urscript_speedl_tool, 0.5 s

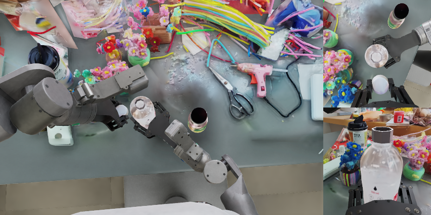R -101 794 171, -75 7 66, 66 0 75, 61. L -135 662 144, 30 94 17, 48 0 -88, 31. Camera 912, -6 97 22, 100 6 0

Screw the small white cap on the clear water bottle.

speedl(in_tool([0.002, 0.002, 0.001, -0.01, 0.00, 0.00]), a=5) # right
rq_move(185) # right
speedl(in_tool([0.080, -0.007, 0.064, 0.07, 0.00, -0.20]), a=5) # left
rq_move(255) # left
